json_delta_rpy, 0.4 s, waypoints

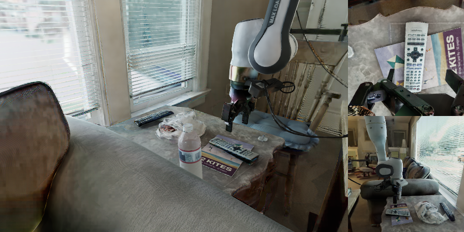R 432 85 108, -1 0 -100, 28 96 0, 88. Camera 222 796 459, 51 -76 -40, -83 -56 0

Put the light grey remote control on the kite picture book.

{"done": true}
